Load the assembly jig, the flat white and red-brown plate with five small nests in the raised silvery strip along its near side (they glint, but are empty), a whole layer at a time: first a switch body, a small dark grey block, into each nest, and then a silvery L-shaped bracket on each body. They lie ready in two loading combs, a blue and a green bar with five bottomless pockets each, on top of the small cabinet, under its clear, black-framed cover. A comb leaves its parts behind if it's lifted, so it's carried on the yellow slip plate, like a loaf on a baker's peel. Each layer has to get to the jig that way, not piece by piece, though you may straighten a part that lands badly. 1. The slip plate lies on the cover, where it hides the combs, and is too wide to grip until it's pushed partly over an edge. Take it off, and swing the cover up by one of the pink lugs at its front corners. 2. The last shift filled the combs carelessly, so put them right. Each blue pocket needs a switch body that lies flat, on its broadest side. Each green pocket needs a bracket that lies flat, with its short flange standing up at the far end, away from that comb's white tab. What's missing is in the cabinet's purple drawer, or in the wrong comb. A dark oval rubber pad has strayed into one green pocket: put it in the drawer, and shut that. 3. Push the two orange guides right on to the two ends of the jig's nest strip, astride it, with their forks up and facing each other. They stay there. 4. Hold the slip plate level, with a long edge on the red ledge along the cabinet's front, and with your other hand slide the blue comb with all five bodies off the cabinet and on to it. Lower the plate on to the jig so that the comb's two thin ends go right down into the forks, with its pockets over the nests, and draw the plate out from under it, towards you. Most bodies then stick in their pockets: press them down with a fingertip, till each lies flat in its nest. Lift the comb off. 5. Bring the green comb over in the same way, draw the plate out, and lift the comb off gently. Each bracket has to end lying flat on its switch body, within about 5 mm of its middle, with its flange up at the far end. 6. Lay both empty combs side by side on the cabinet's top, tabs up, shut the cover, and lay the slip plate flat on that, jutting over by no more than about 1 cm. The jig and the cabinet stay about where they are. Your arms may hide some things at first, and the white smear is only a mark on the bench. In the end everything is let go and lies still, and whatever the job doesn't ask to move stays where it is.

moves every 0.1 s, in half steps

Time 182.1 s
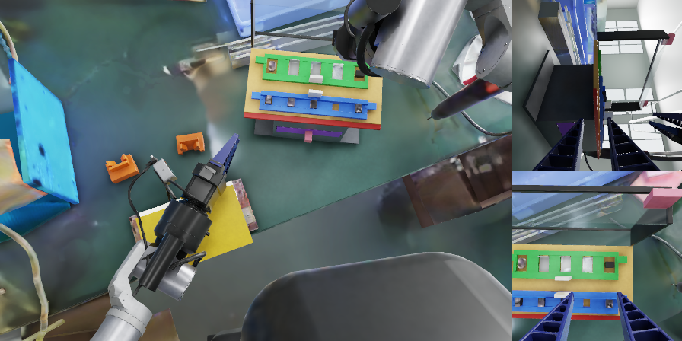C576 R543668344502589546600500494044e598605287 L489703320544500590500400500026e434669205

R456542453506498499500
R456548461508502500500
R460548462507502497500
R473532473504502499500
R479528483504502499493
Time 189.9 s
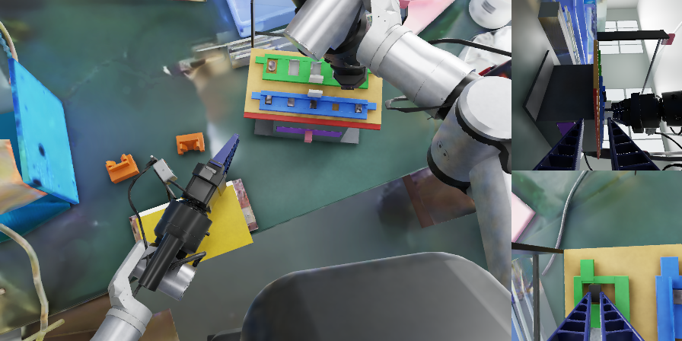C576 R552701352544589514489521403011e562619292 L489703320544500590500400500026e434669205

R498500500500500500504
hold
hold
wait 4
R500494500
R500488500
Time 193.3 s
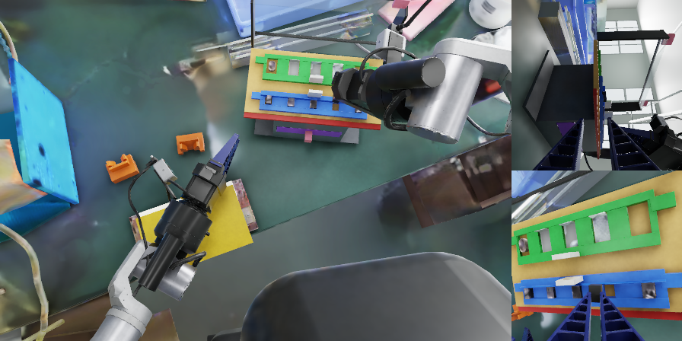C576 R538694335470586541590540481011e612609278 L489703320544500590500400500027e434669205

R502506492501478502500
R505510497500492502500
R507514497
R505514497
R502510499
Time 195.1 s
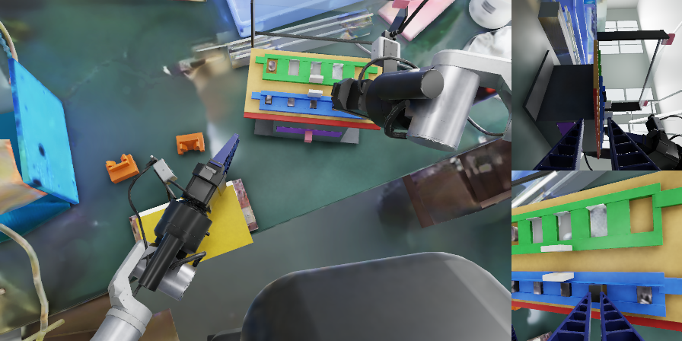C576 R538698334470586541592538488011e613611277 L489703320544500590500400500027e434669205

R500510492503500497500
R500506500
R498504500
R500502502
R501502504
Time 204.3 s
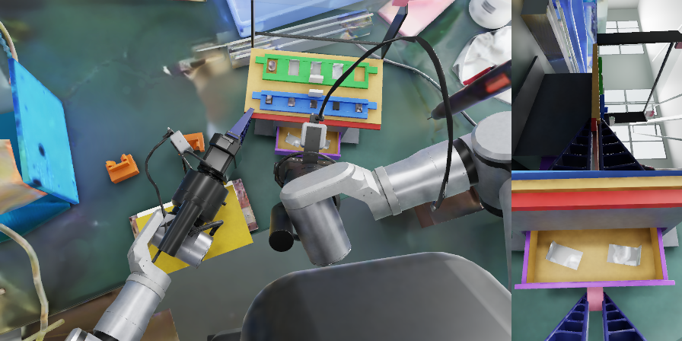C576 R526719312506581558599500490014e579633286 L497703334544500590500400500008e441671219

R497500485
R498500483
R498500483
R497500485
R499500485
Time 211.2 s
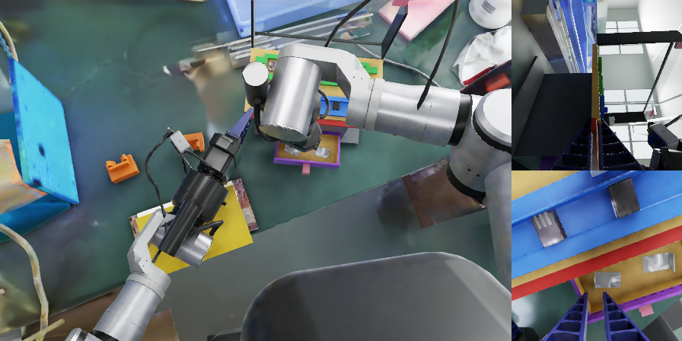C576 R515712319506599513590500457017e570625290 L497703335544500590500400500008e441671219

hold
R500508502500500500494
R500516502500502500494
R502518500
R504516499
R504514501
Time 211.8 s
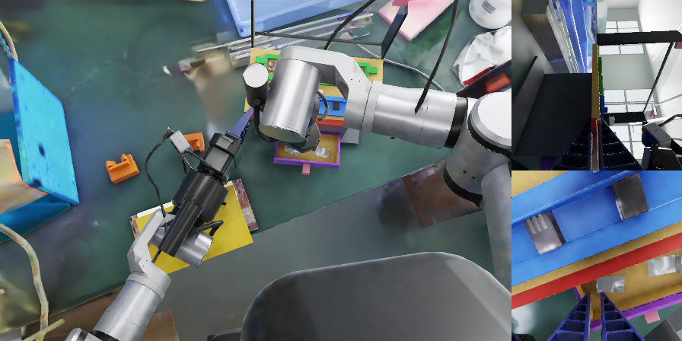C576 R515714319506599513590500456011e570627290 L497703335544500590500400500008e441671219

R502514500
R502514500
R502512499
R504510501
R504506501
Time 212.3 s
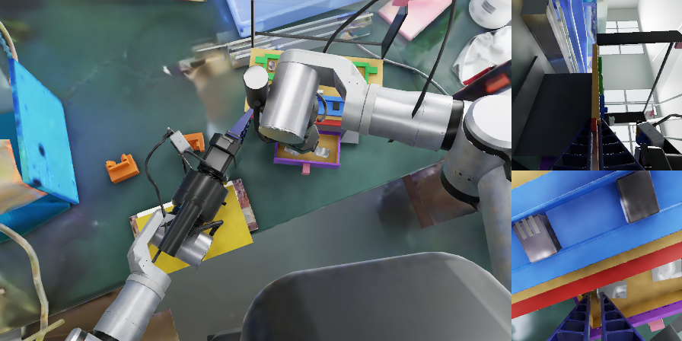C576 R515717319506599513590500456011e569628289 L497703335544500590500400500008e441671219

R502504499
R502502499500500500495
R502502499500500500495
R502502499500500500493
hold
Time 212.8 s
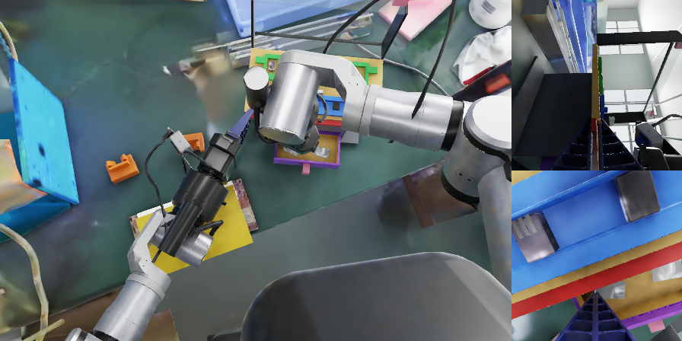C576 R515717319506599513590500456001e569628289 L497703335544500590500400500008e441671219

hold
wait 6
R500482500
R500462500
R496434501
R496416501
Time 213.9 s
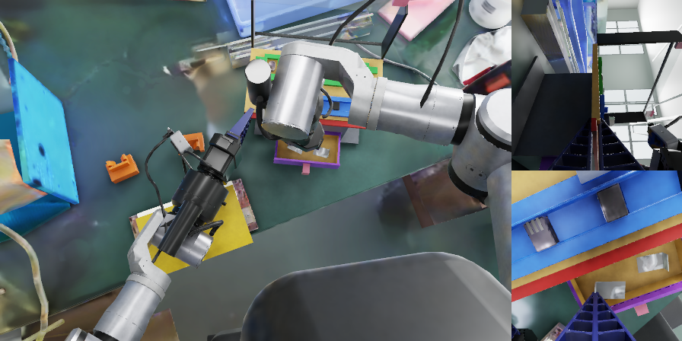C576 R516711319507599512589499455001e571625290 L497703334544500590500400500008e441671219

R507430514504512507500
R516452526506524510500
R529468533508532510500
R531472534507534512500
R535474537509532512500
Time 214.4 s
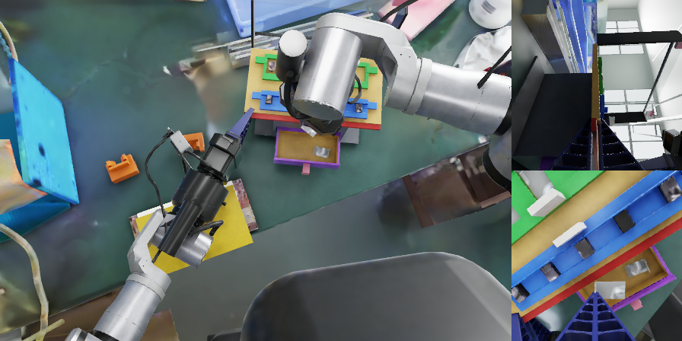C576 R523699325504599516577508437001e581620291 L497703334544500590500400500008e441671219

R534476539509532512500
R534478539507534512500
R536480541507534512500
R536482541509534512500
R536484539509534512500
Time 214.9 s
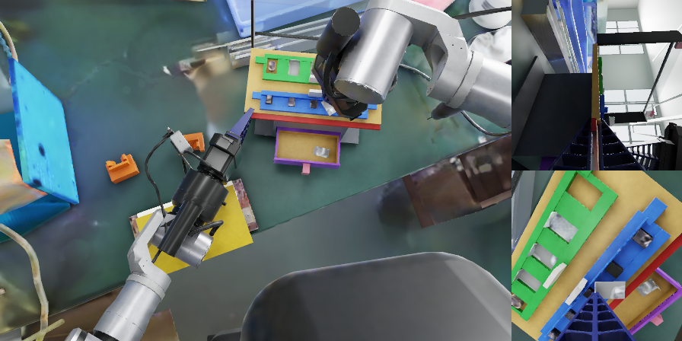C576 R533695335500597524553520417001e592618288 L497703334544500590500400500008e441671219

R534486539509534512500
R534490539509534512500
R536492539507534512500
R536494539507534512500
R536494541509532512500e520514486
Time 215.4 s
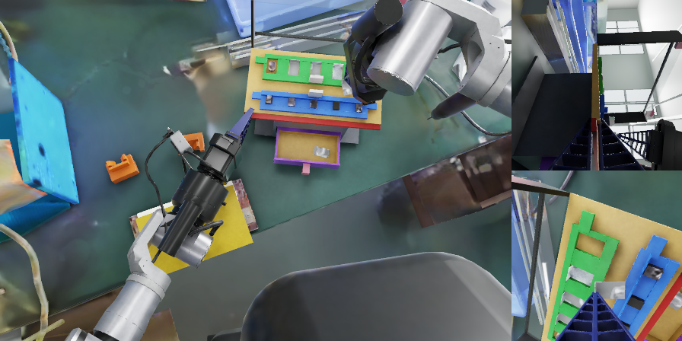C576 R544693346499595532519531407001e599618285 L497703334544500590500400500008e441671219

R531496534508528510500e517514488
R521498525504522509500
R515496522504518507500
R516496520505516505500
R514498518505514505500
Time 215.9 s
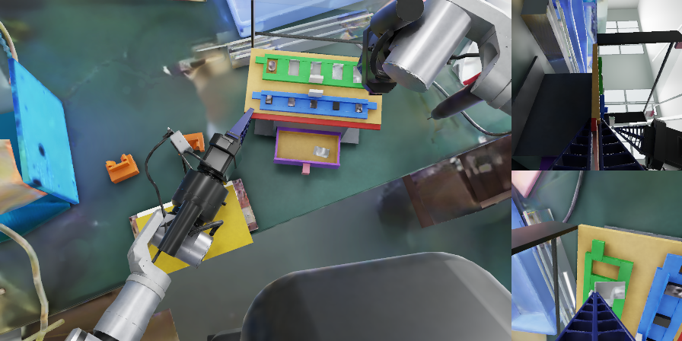C576 R550693352500593536500536407001e602620282 L497703334544500590500400500008e441671219

R511498515503512505500
R507496512503510505500
R505494513503508505500
R502496509
R499500504
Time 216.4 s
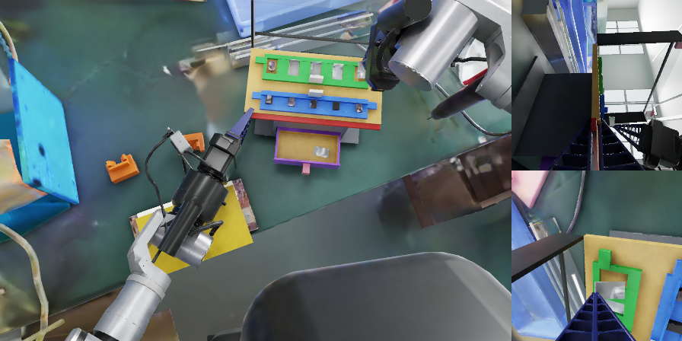C576 R552694354500593538493537408001e603620282 L497703334544500590500400500008e441671219

R497504503
R499508504
R497506503
R496502501
R496498501
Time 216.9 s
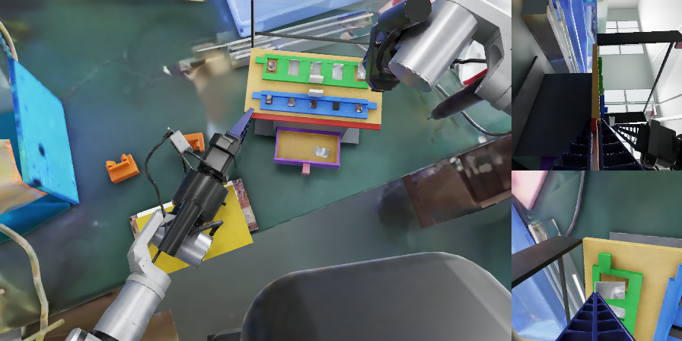C576 R553695354500593538492538408001e603621282 L497703334544500590500400500008e441671219

R496498501
R496498501
R496498501
R498498501
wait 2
R496504501
R496508501500500498500
R498508501
R500508500
R500508502502500500500
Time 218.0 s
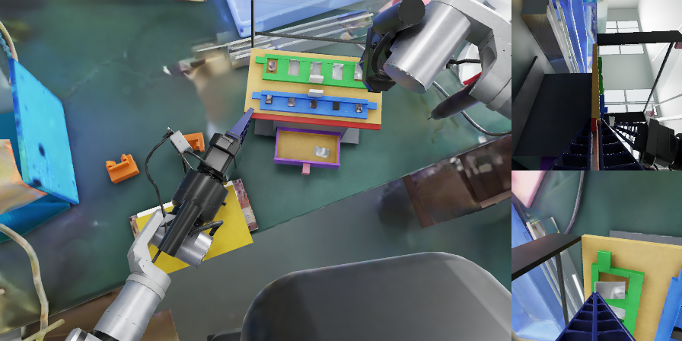C576 R551696355500592538493538408001e602622282 L497703334544500590500400500008e441671219

R500508502
R503508497
R503504495
R504504493
R508504494
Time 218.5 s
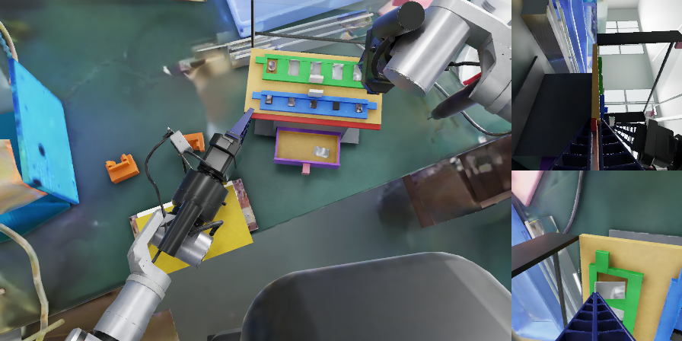C576 R551697354499592539493539408001e603622282 L497703334544500590500400500008e441671219

R507502496
R504502499
hold
hold
R502502499500500498514
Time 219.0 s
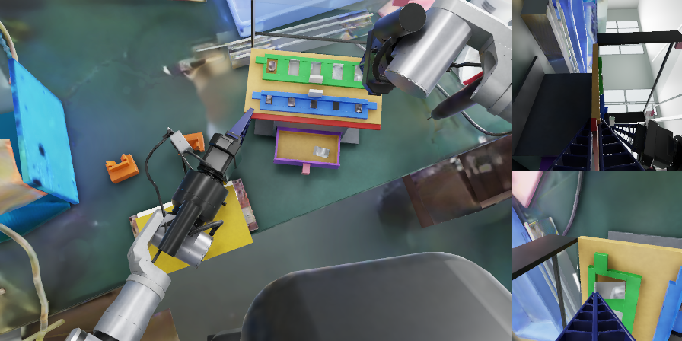C576 R552697354500592539493539408002e603622281 L497703334544500590500400500008e441671219

R502500499500500498508
R500500498500500500505
hold
hold
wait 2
R500488498
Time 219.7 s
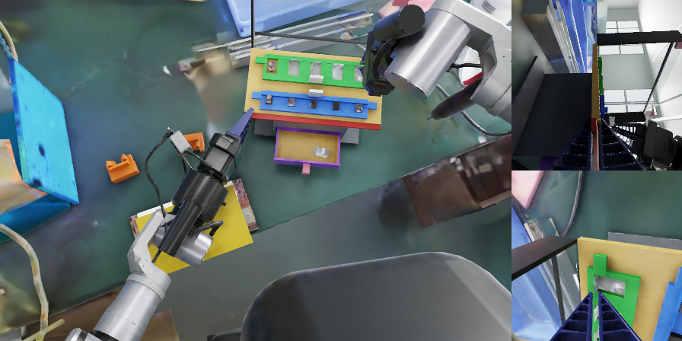C576 R552697353500592539493539408007e603622281 L497703334544500590500400500008e441671219

R500474498
R498466500
R498464500
R498478500
R497490503
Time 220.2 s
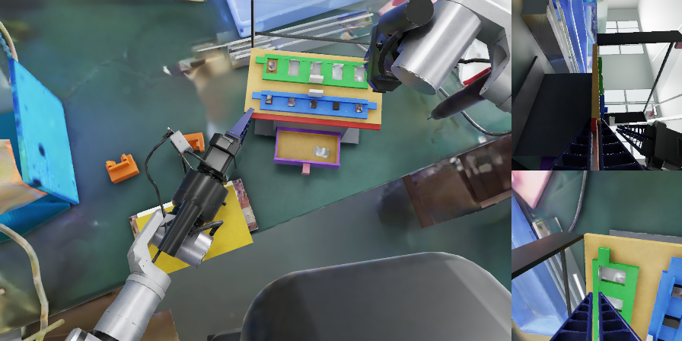C576 R552692353500592539493539408007e604619281 L497703334544500590500400500008e441671219

R498496501
R498496501
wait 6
R484498500500486492500
R467496501502472484500
R459494501502466482506
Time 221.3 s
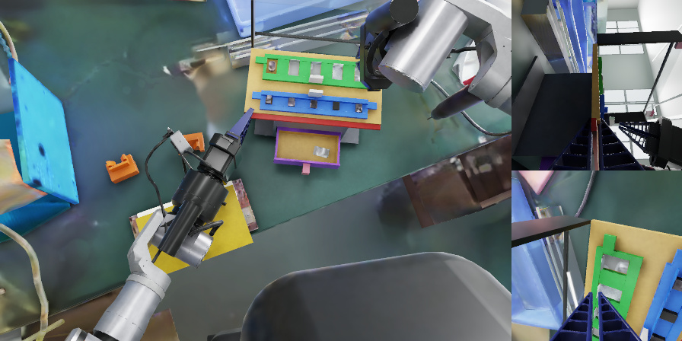C576 R548690353501592539504539408007e602619283 L497703334544500590500400500008e441671219

R463494502501468480506
R463494502503468480507
R463494502503468480500
R465496500501468480506
R462496504502468482500
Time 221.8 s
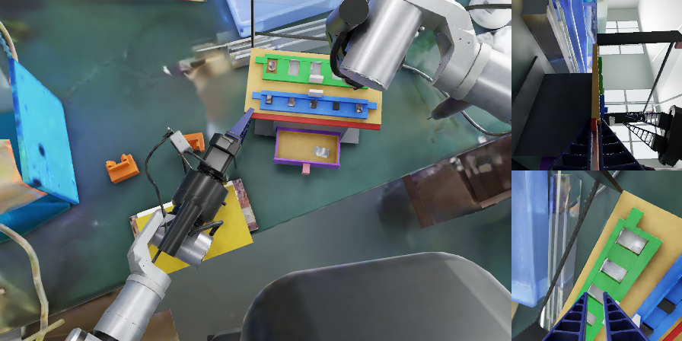C576 R537688353505591542541536416018e591617288 L497703334544500590500400500008e441671219

R464500504502468482506
R465502502503468480500
R463504502503468480500
R463504502503468480500
R465508502503468480500
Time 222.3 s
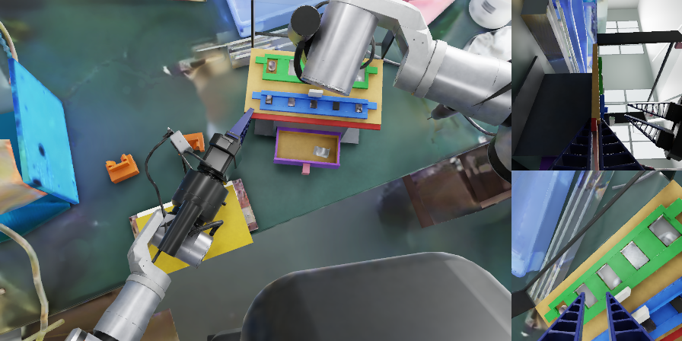C576 R527689353507589545569528433022e580617291 L497703334544500590500400500008e441671219

R465508502503468480500
R465512502500468482500
R462512504502468482500
R465516502503468480500
R463516502503468480500
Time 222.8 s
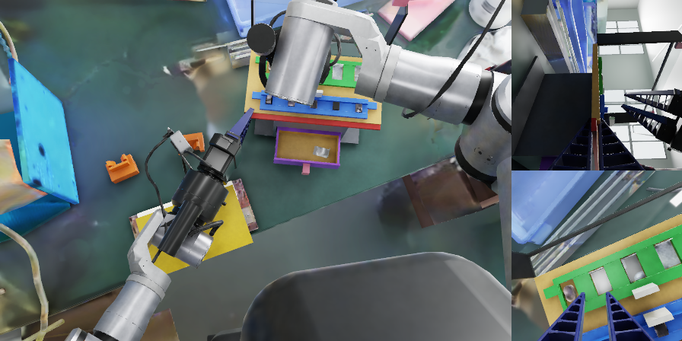C576 R517692353508587549589516458022e570617293 L497703334544500590500400500008e441671219

R466514504502472482500
R472512504501476486500
R479510503501480488500
R491506502502490492500
R491506502501492494500
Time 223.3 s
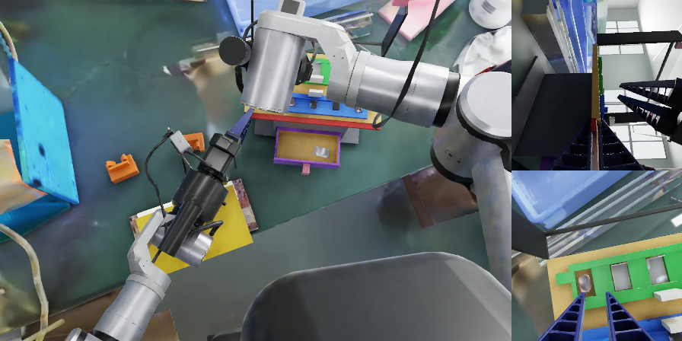C576 R510694353508586551596506474022e562617292 L497703334544500590500400500008e441671219

R491506502501490494500
R489506502501490494500
R493504503501490494500
R491504502501490494500
R491506504501492494500
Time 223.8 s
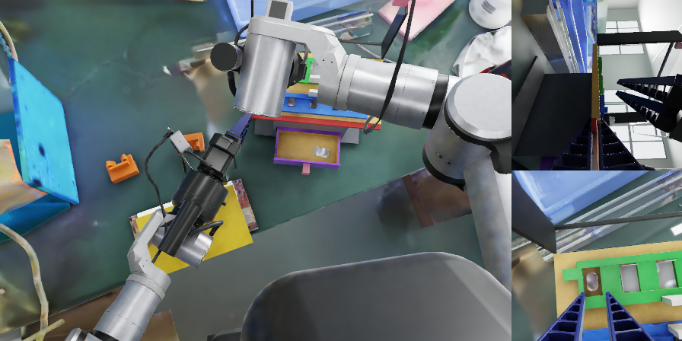C576 R508695353507585552598502482022e559617292 L497703334544500590500400500008e441671219

R491506502501492494500
R497502503501496496500
hold
hold
hold
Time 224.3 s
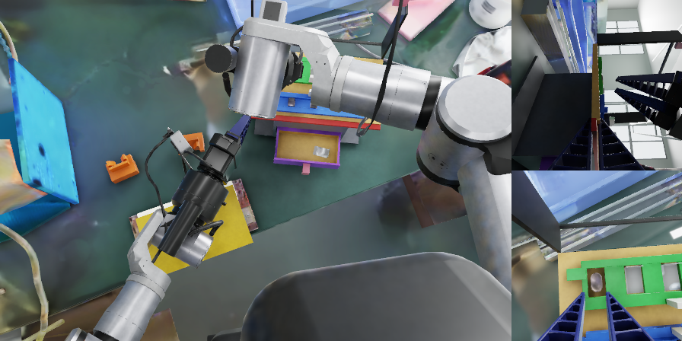C576 R507696354508585552599500485022e557618292 L497703334544500590500400500008e441671219

hold
R503510505500496500500
R503518507
R506520508500496500500
R507514506
R505512503
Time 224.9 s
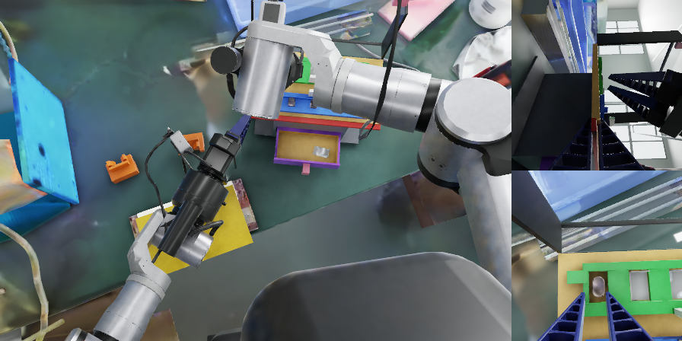C576 R507699355505585553599501488022e558619291 L497703334544500590500400500008e441671219

R506512508
R504512507
R503512505
R503512505
R504508501
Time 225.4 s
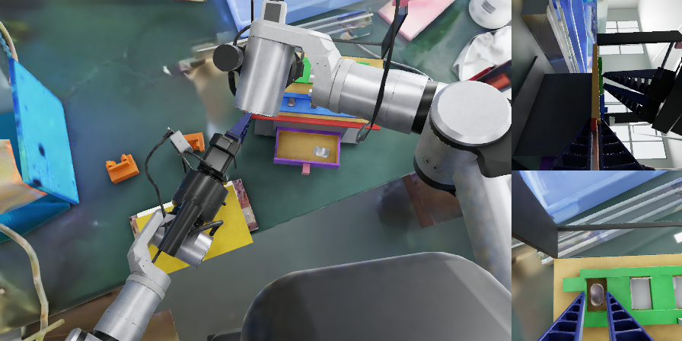C576 R507701356506585553599501488022e557620291 L497703334544500590500400500008e441671219

R504504501
R502502499500500498494
R502502499500500498494
R502502500498500500489
R500502500498500500490
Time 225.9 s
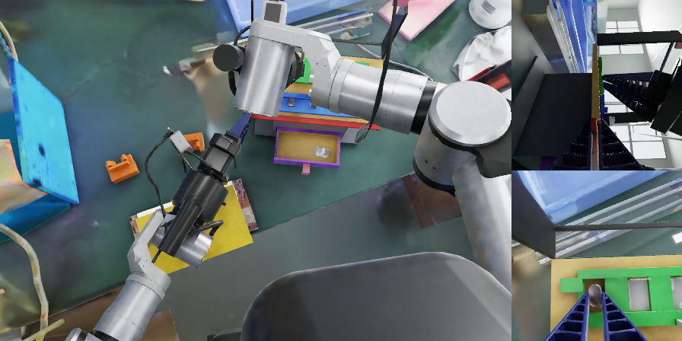C576 R508701357506585553599500488013e557620291 L497703334544500590500400500008e441671219

R500502500500500500492
R499502498500500500493
R500502498500500500495
R502502500500500500495
R502502500500500500504
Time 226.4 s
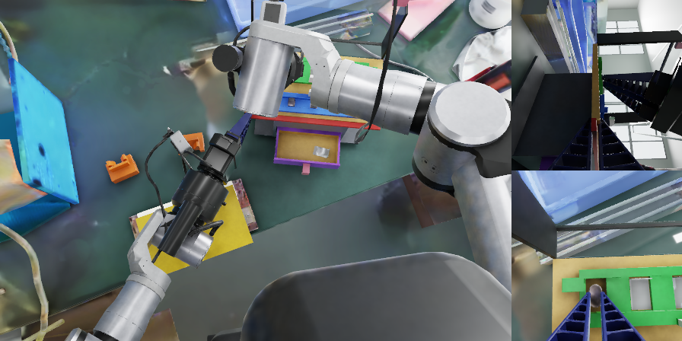C576 R507701356506585553599500488012e556620291 L497703334544500590500400500008e441671219

hold
hold
hold
R502494500
R502488500
R500478498
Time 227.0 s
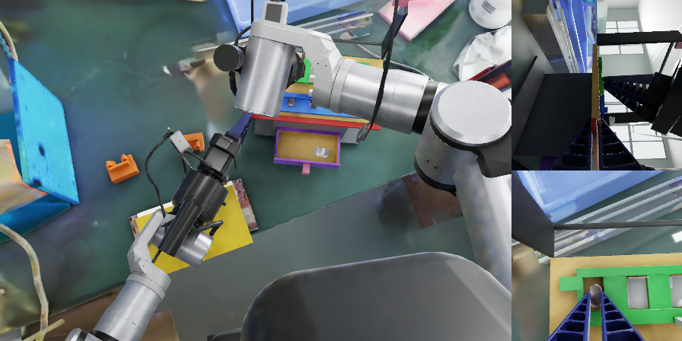C576 R508701356507585552599500488012e558620291 L497703334544500590500400500008e441671219

R498466500
R504474472
R515486446
R514498442
R516500440
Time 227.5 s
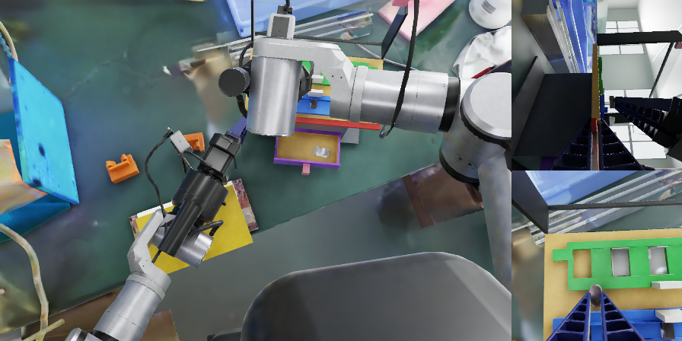C576 R511697346506585553599500488012e565618292 L497703334544500590500400500008e441671219

R517500434
R516502438500496500500
R516502440
R519500435
R516500438
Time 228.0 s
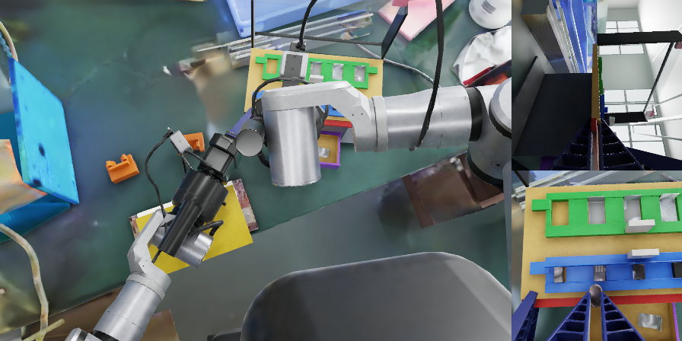C576 R515698331506585553599500488012e573618292 L497703334544500590500400500008e441671219

R516506440500496500500
R519512437
R516512450
R508532475
R506550493
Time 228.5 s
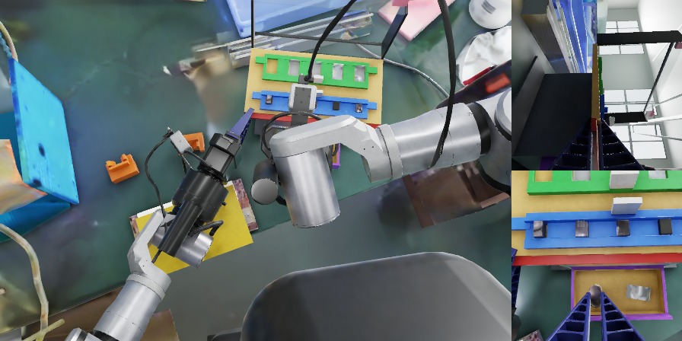C576 R519703319505585553600501490012e577622291 L497703334544500590500400500008e441671219

R504546491
R502534499
R499532504
R501532504
R499526504
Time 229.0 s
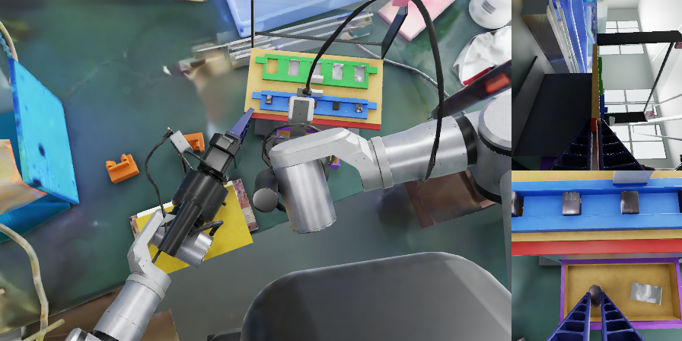C576 R519712318505585553600500490012e576627289 L497703334544500590500400500008e441671219

R499520504
R500514502
R500510502
R500510502
R499510504
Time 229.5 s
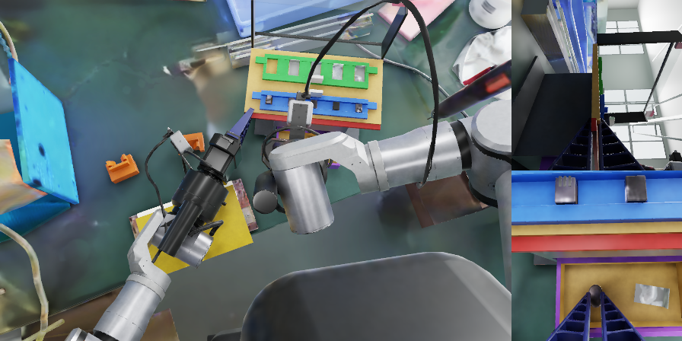C576 R519716318505585553600500490012e575629289 L497703334544500590500400500008e441671219

R499510504
R500508502
R500506502
hold
hold
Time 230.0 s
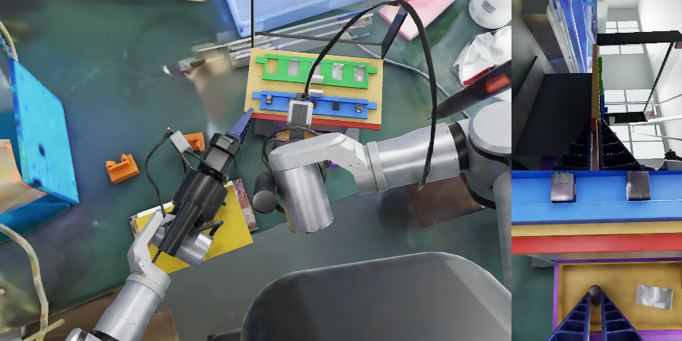C576 R519718319505585553599500490012e575630288 L497703334544500590500400500008e441671219

hold
hold
R499502498500500500514
R499502498500500500512
R498500500500500500507
R499498504
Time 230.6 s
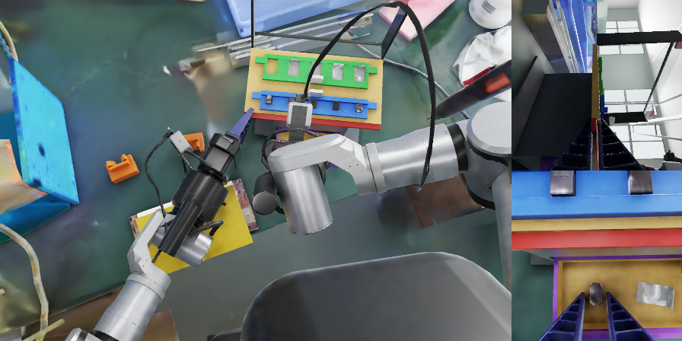C576 R519718318505585553600500490023e575630288 L497703334544500590500400500008e441671219

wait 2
R498480489
R497464479
R495456476
R497456477
R497472487
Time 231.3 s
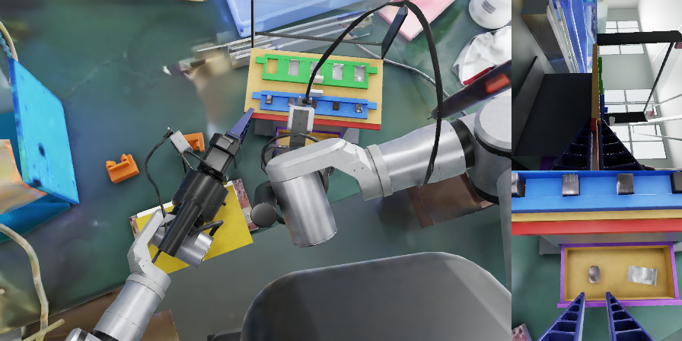C576 R519710313505585553600500490023e576627289 L497703334544500590500400500008e441671219

R497490497
hold
hold
R531502501496508501495
R553506502489514502495
R555510501487514501500
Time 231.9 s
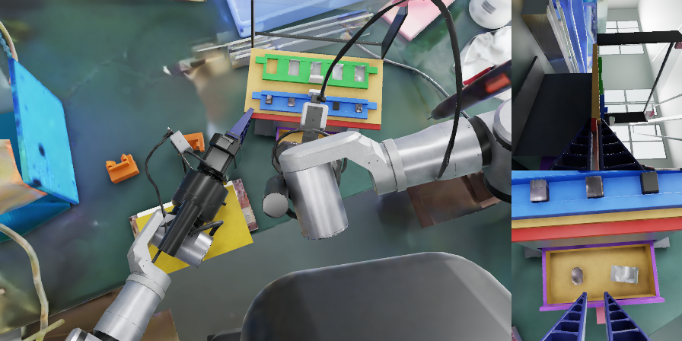C576 R525710313508587548599500484019e580626289 L497703334544500590500400500008e441671219

R527506498493506503500
R523504497495506503494
R525504498493506503494
R527504500494508501500
R521504499496506501500
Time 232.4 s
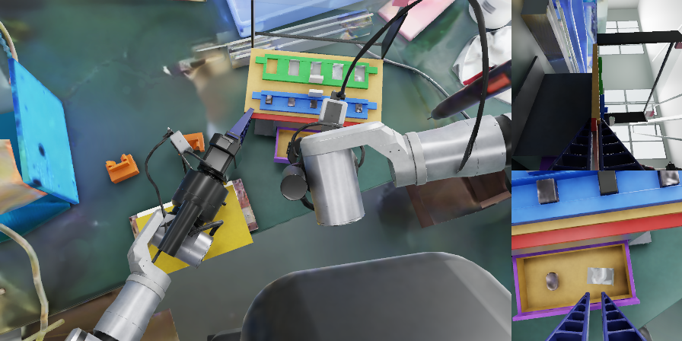C576 R532711313509590543598501478013e586624288 L497703334544500590500400500008e441671219

R517504498496504501500
R515504497496504499500
R511502498
R512502501498504501500
R512502501
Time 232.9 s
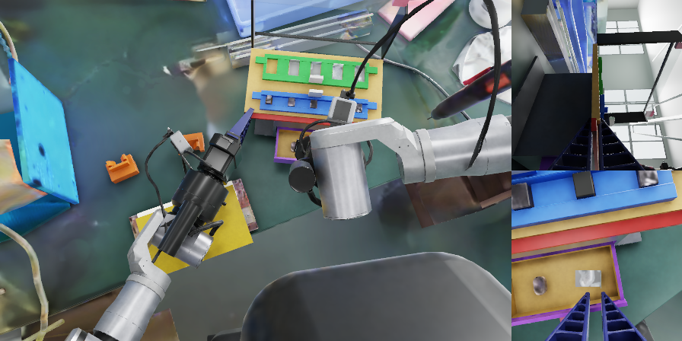C576 R535712313510591541597500475013e589624287 L497703334544500590500400500008e441671219

R513502499496502501500
R507502497
hold
hold
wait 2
R503510505
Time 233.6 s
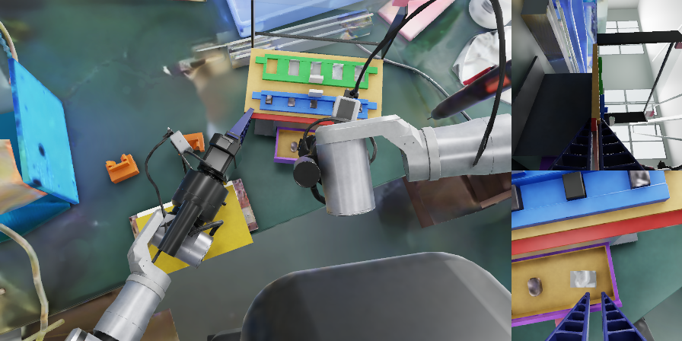C576 R536712313510591539597500474013e590624287 L497703334544500590500400500008e441671219

R504516509500502500500
R504516509
R503514505
R503512503
R503512503
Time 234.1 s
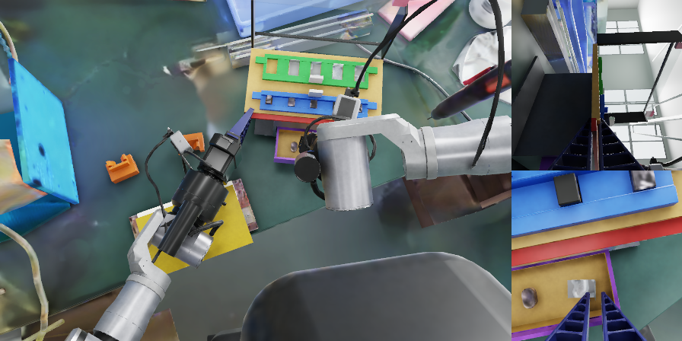C576 R537715315510591539596501473013e590625287 L497703334544500590500400500008e441671219

R501512502
R501512504
R501510502
R502506500
hold
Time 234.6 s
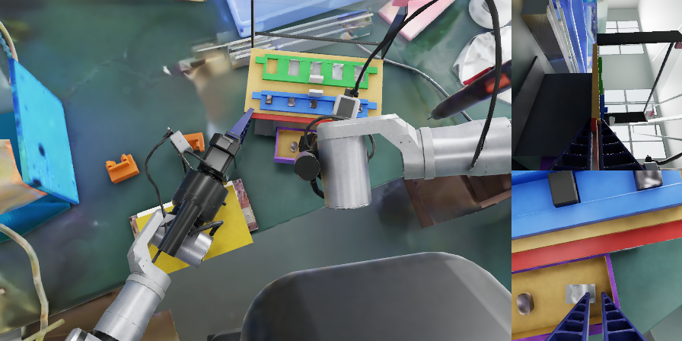C576 R537717316511591539596501473013e590626286 L497703334544500590500400500008e441671219

R500502500500500498495
R500502500500500498495
R500500500500500500492
R500500500500500500494
hold
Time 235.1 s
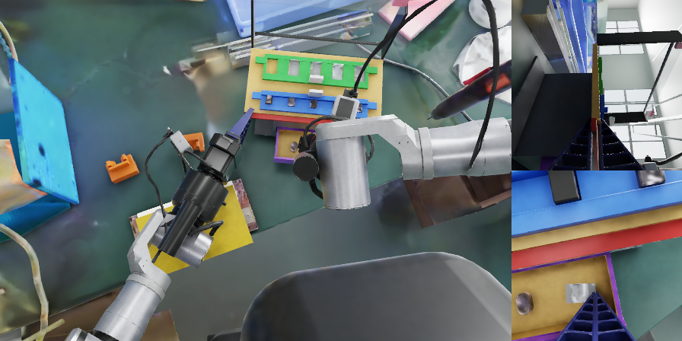C576 R537717316511591539596500473001e590626286 L497703334544500590500400500008e441671219

hold
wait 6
R500480500
R500460502
R496432509
R493416513
